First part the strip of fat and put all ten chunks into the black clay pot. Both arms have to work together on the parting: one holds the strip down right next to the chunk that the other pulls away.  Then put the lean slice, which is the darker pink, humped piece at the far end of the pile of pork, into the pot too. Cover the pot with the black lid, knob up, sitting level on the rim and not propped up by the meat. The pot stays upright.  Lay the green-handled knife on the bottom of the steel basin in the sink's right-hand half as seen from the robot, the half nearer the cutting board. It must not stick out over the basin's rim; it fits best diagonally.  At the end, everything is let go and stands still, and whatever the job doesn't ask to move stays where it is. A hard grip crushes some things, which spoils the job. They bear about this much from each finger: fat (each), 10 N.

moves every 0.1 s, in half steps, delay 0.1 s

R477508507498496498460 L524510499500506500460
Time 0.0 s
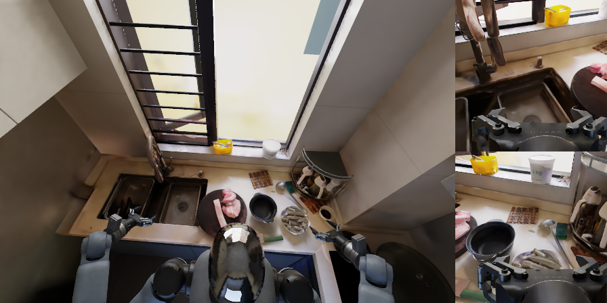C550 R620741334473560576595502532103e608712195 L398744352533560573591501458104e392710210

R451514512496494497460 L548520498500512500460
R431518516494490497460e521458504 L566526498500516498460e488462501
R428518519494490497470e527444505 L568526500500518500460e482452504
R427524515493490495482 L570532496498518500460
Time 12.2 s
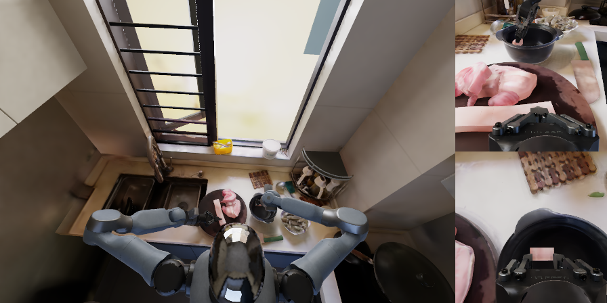C550 R555792382494595531599508493032e629685313 L495789354580557519523501403000e374686308

R502520502498502498513
R500476500500500500510
R500452496
R500444498
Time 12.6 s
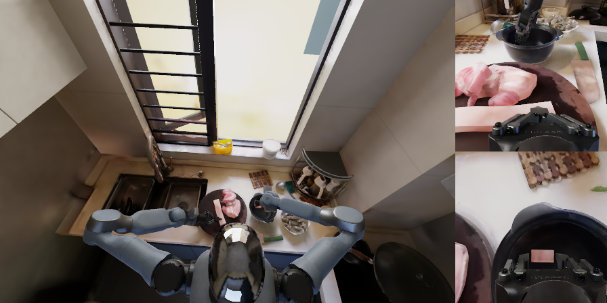C550 R555794381495595530599508493043e628686314 L495789354580557519523501403000e374686308

R500468498
R500476498
R502474496
R500472498
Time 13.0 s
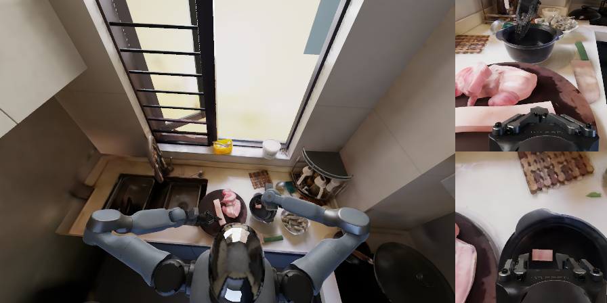C550 R555787381494595530599508493044e630683311 L495789354580557519523501403000e374686308

R500478498e507504491
R500482498e505506491
R500486498
R500490498
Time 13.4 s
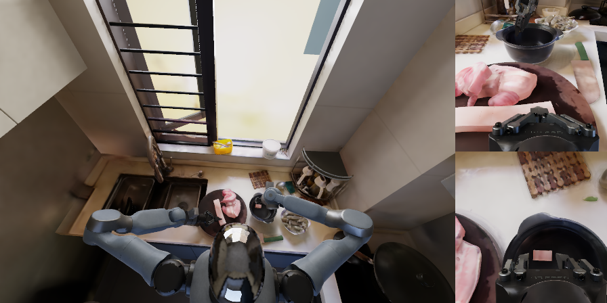C550 R555782380494595530599508493044e631683310 L495789354580557519523501403000e374686308

R502488500
R502488500
R500488500
R500492498
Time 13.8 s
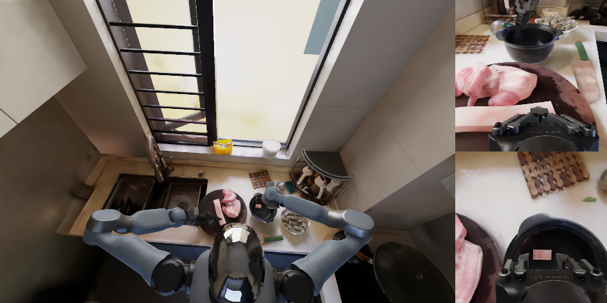C550 R555781380494595530599508493044e631682309 L495789354580557519523501403000e374686308

R500494500
hold
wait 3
R480498488502496498500
R459498477502492498500
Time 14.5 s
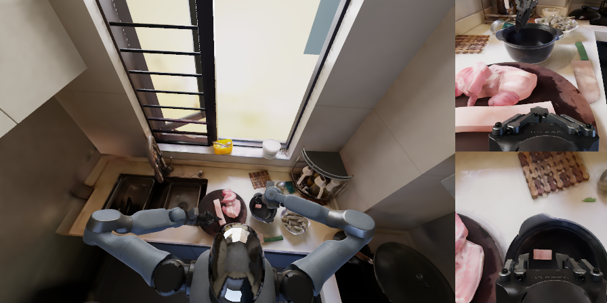C550 R555780380494595530599508493044e631682309 L495789354580557519523501403000e374686308

R438498469502486500500
R436500469502486500500
R435500465500488498500
R435500465500488498500
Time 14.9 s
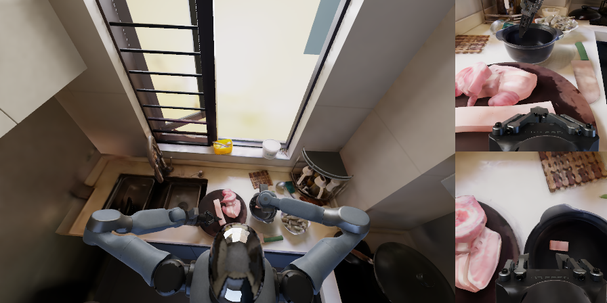C550 R544779374493595531600507501044e628682314 L495789354580557519523501403000e374686308

R436498467502486498500
R437500465502486498500
R435500465502486500500e470514536
R435500465502486500500e468514536
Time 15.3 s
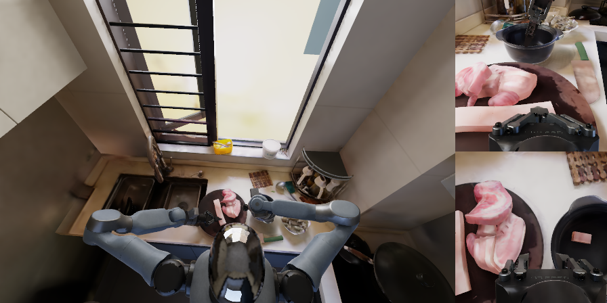C550 R532779368492595531599505510044e621682322 L495789354580557519523501403000e374686308

R437500465500486498500
R436498467500486498500
R436498467502486498500
R437500465502484498500
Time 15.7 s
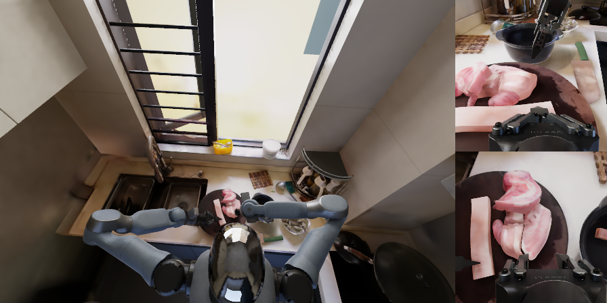C550 R520779361491595531598503519044e614683329 L495789354580557519523501403000e374686308

R437500465502484500500
R438500467502484500500
R437502465502484498500
R440502467502486498500
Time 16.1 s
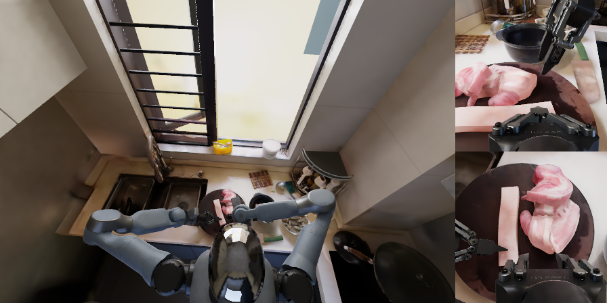C550 R508779354488594531595502530044e604683336 L495789354580557519523501403000e374686308

R461502480500492500500e458488521
R470512485500494500500e464490518
R473518489502494498500
R468522484500492498500
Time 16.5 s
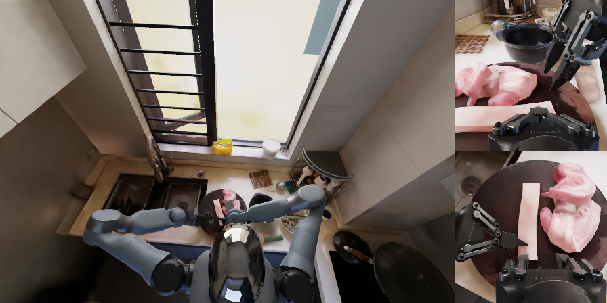C550 R500780350487594531593501536044e595683341 L495789354580557519523501403000e374686308

R481514490
R490516497
R494520499
R496522497
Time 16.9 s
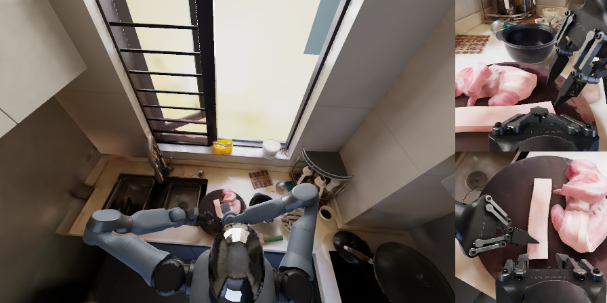C550 R496783348487594530592500539044e591685343 L495789354580557519523501403000e374686308

R494518497
R494514499
R496512498
R496512498
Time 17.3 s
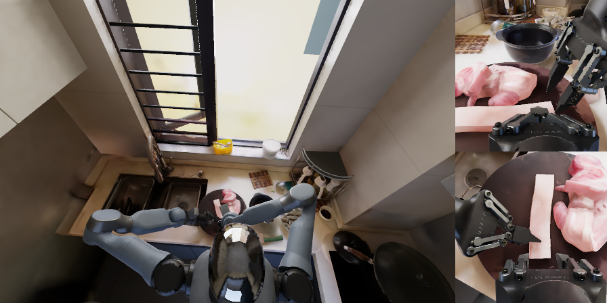C550 R495786348487594530592500538044e589686344 L495789354580557519523501403000e374686308

R496512498
R496512498
R498508498
R498504498
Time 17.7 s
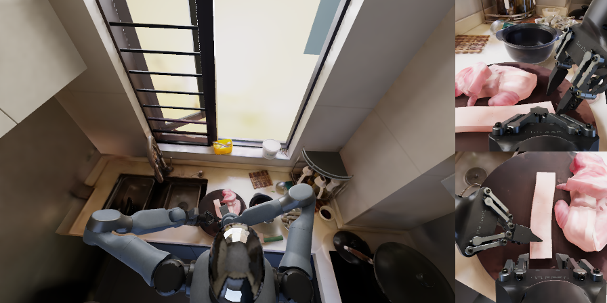C550 R495787348487594530592500538044e588688344 L495789354580557519523501403000e374686308

hold
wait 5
R497520504 L500508500
R495538507500498500500 L500518502
R498530504500498500495 L498516502
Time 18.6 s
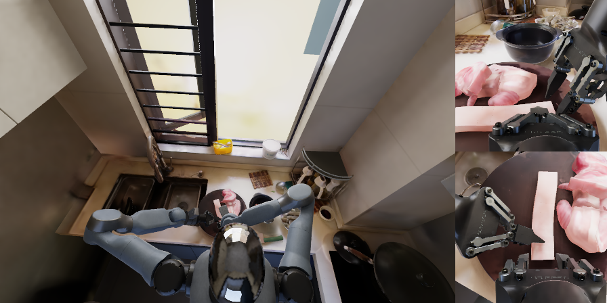C550 R494790348486594531592501539044e588689345 L495790354580557519523501403000e375686309

R502510502500500500495 L498506500
R500500500500500500494
R500498500500500500494
R500498500500500500494
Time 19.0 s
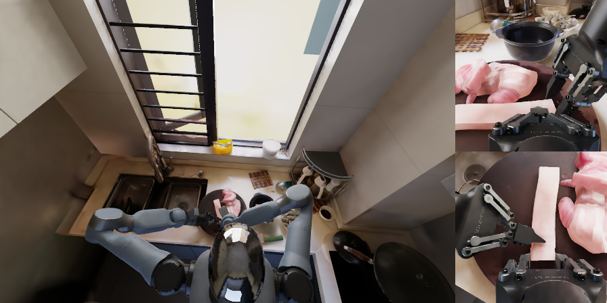C550 R494793349486594530592501539038e587690345 L495791354580557519523500403000e375687310

R500498500500500500494
R500500500500500500494
R500500500500500500495
hold
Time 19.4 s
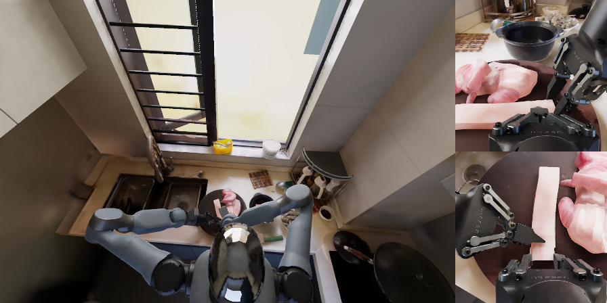C550 R494793349486594530592501539032e587690345 L495791354580557519523501403000e375687310

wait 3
R505496487
R509494475
R507480473
R506472483
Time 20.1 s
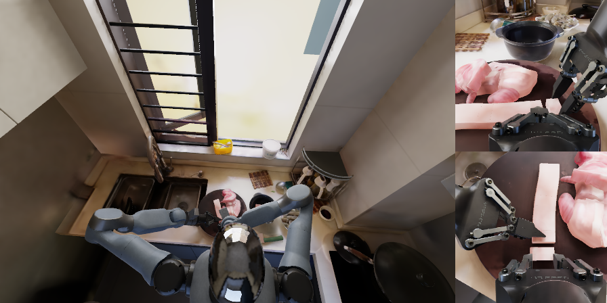C550 R495792345486594530592501539032e587690345 L495791354580557519523501403000e375687310

R503468492
R503480496e498476500
R502484498e496476500
R502486498
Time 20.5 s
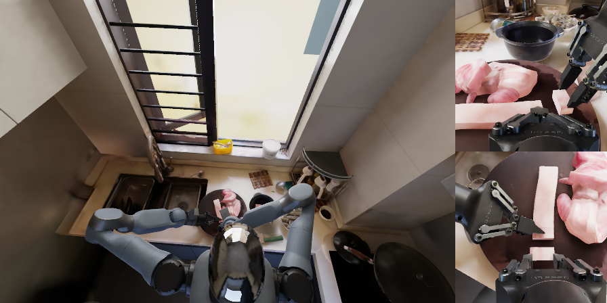C550 R496787344486594530592501539032e588687344 L495791354580557519523501403000e375687310

R500486496
R498486498
R500488500
R500490498
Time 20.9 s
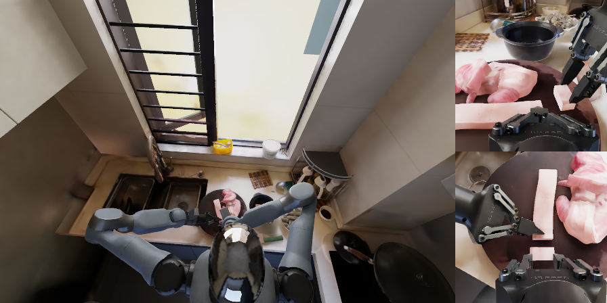C550 R496784344486594530592501539032e588684344 L495791354580557519523501403000e375687310

R502490498
R502490500
R502494500
hold
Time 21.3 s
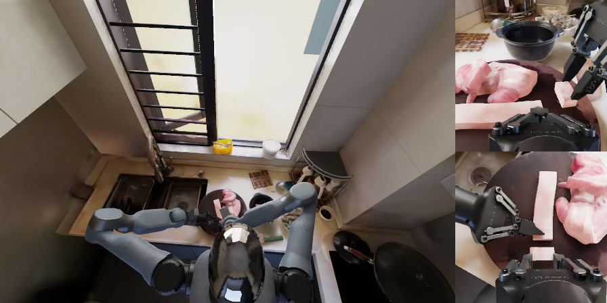C550 R496782343486594531592501539032e589683344 L495791354580557519523501403000e375687310

hold
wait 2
R519482504500506498500 L500488502
R533466508500510498500 L498474504500502500500
R545470523500512498500 L499476510
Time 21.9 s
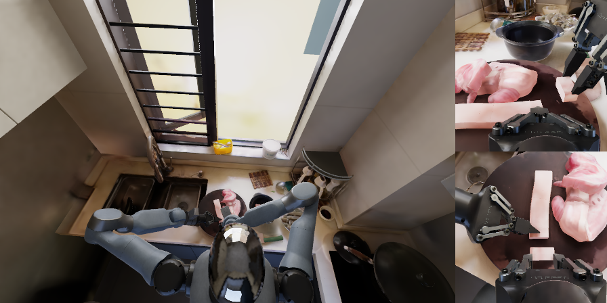C550 R498780344488595530593500537032e591682343 L494790354580557519522500403000e375686309

R556486530500512498500 L500486514
R562496533500512498500 L495496513
R562502531500510498500 L496496515500502500500
R562502533500510498500e547480468 L496498515
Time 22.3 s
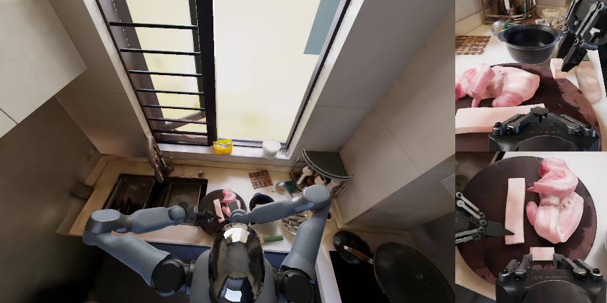C550 R509777349492595531596499529032e601678338 L494788356580557518521500402000e374686308

R562502533500512498500e545480468 L496498517
R563500535500512498500 L497500512
R563502535500512498500 L499502510
R563500537500512498500 L501504506
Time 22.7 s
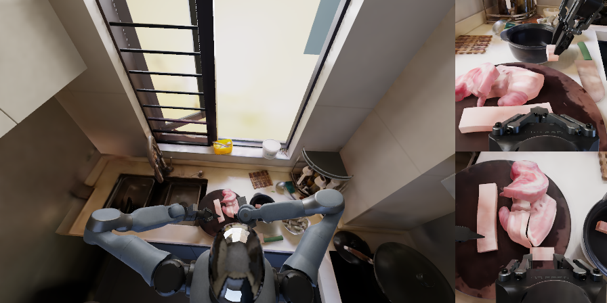C550 R522777356495595531598498522032e610676331 L493788358580557518521500402000e375685309

R561502535500512498500 L500506504
R561500537500512498500 L502502504
R563502535500512498500
R565500537502512498500
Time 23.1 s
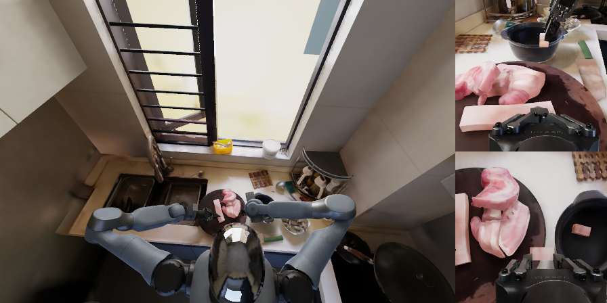C550 R534777363499595531599497514032e618675324 L493789359580557517521500402000e375686310

R565502535500512496500
R563502535500512498500
R563500537500512498500
R565502537500512498500
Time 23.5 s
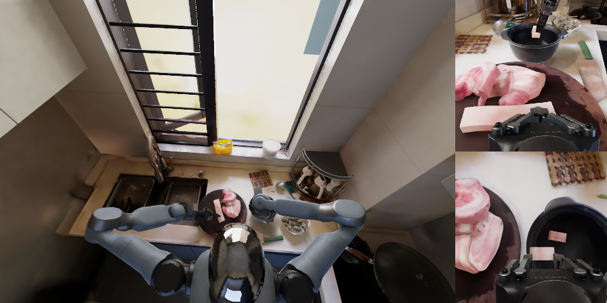C550 R546777369503595531600495506032e624675318 L493789359580557517521500402000e375686310

R563500537500512498500
R565506535500514498500
R563510537500514498500
R554528532500510496500
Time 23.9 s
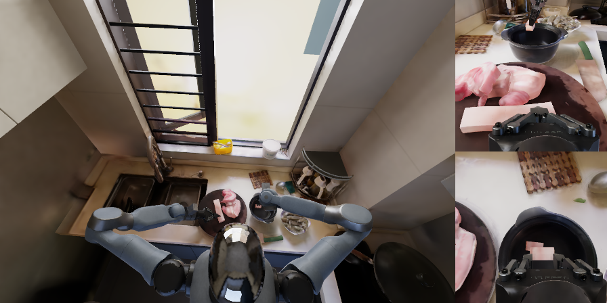C550 R558778376507595530600494497032e627675313 L493789359580557517521500402000e375686310

R548544531500508498500
R530562517e501536506
R522568512e497538510
R507568505
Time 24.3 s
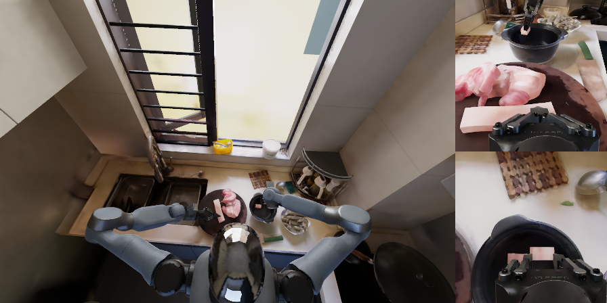C550 R566786382509595530600493493032e628679313 L493789359580557517521500402000e375686310

R505564507
R502542504500500498513
R504520500500500498513
R498486500500500500509
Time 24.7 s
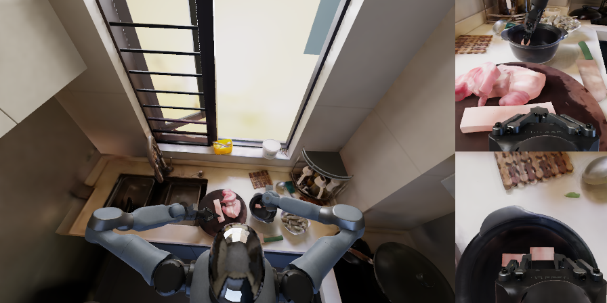C550 R567796382509595529599492493038e627684315 L493789359580557517521500402000e375686310

R498466498
R498452498
R498454496
R498462496
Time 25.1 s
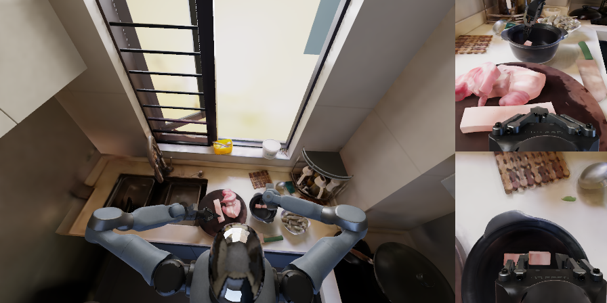C550 R567790382510595529599492493043e628681314 L493789359580557517521500402000e375686310

R498470496
R498480498
R498482498
R500484498
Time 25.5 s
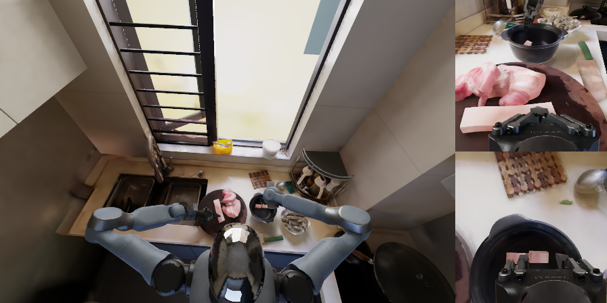C550 R566784381509595529599492493043e629679312 L493789359580557517521500402000e375686310

R500486500
R500488500
R498488498
R498490498
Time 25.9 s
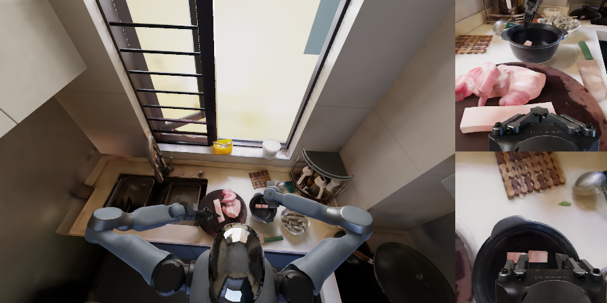C550 R566782381509595529599492493043e629678311 L493789359580557517521500402000e375686310

R500490498
R500492498
R500496500
hold
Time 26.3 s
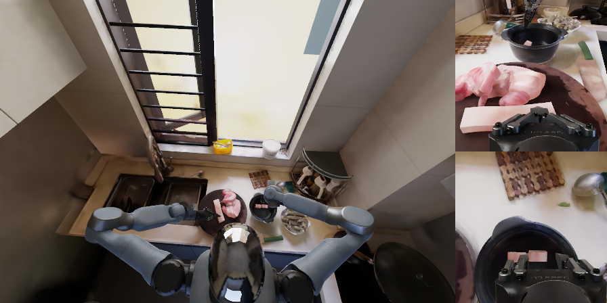C550 R566780381509595529599492493043e629677311 L493789359580557517521500402000e375686310

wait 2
R477498491500496500500
R453498481500492502500
R433498476500488502500
R430500474500488502500
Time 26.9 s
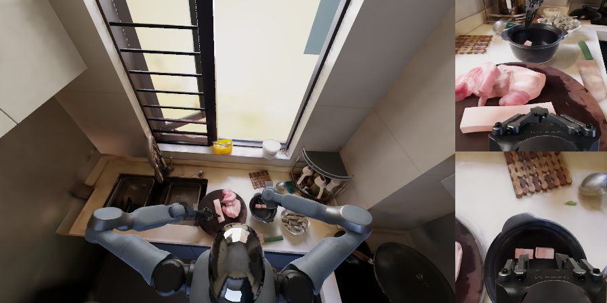C550 R561779379508595530600493496043e628677313 L493789359580557517521500402000e375686310

R428500472500488502500
R430500472500488502500
R430500472500488504500
R430500472500488504500
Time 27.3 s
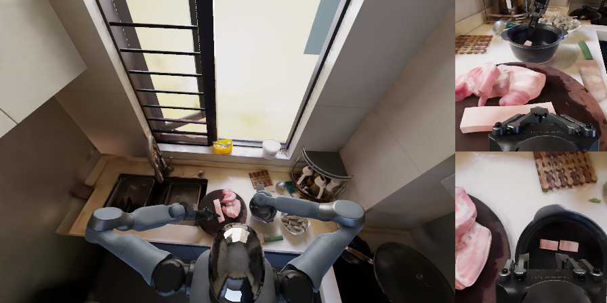C550 R547779374504595531600494504043e623677319 L493789359580557517521500402000e375686310

R432500472500488502500
R430500472500488502500
R430500472500488502500
R430500472500488502500
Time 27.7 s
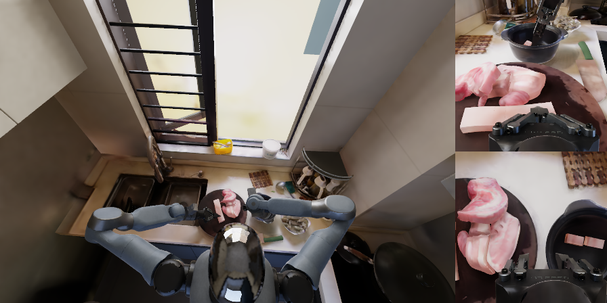C550 R534779368500595532599496512043e617677326 L493789359580557517521500402000e375686310

R432500472500488502500
R432500472500486502500
R432500472500486502500
R430500472500488504500
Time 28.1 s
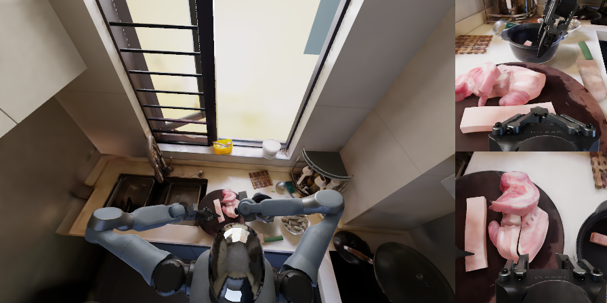C550 R520779363496595532598497521043e609678332 L493789359580557517521500402000e375686310

R432502472500488504500
R432502472500486502500
R432502474500488502500
R433500476500488502500
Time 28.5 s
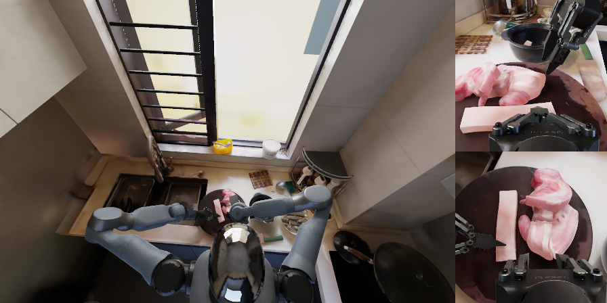C550 R507779358491595531596499529043e600679338 L493789359580557517521500402000e375686310

R460502485500494502500
R466510488500494502500
R466518488500494502500
R464520486500492500500
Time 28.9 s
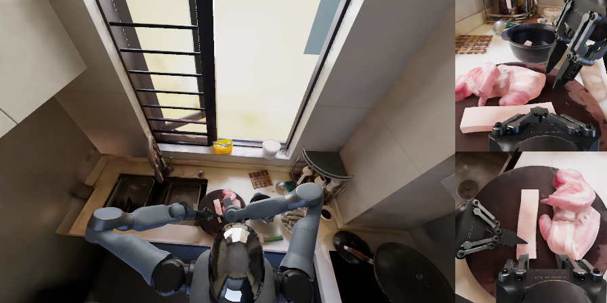C550 R498779354488594531594500535043e593680342 L493789359580557517521500402000e375686310

R479516492
R488518497
R492520499e494524503
R494520497e496526502
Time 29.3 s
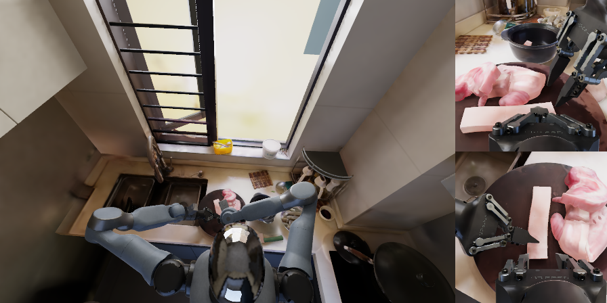C550 R494783353488594531593500537043e588683344 L493789359580557517521500402000e375686310

R494516497
R494512499
R494512501
R496514500
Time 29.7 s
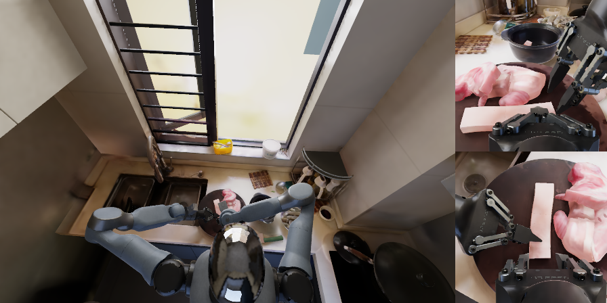C550 R493785353488594531593500537043e587686345 L493789359580557517521500402000e375686310

R496514498
R496512497
R496508498
R498504500
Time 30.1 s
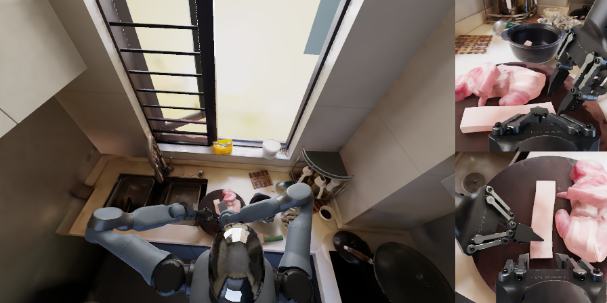C550 R493787352488594531593500537043e586688345 L493789359580557517521500402000e375686310

hold
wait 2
R497520504 L500510500
R495538507500498502500 L500520500
R498530504500498500495 L498516498
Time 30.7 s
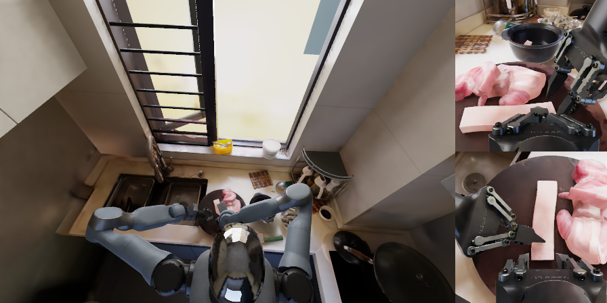C550 R492790353487594531593500538043e586689345 L493790359581557517521500402000e376686310

R502512500500500500495 L498506500
R500500500500500500494
R500500500500500500494
R500500500500500500494
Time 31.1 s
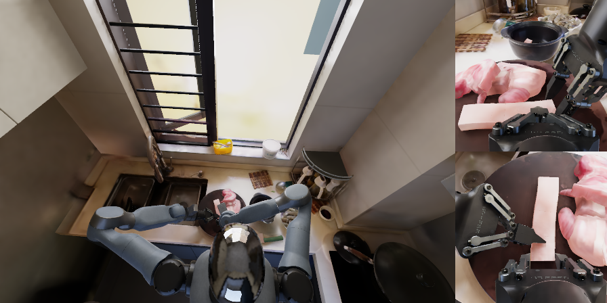C550 R492792353487594531592501538038e585690345 L493791359581557517521500402000e376686311

R500500500500500500494
R502500500500500500494
hold
hold
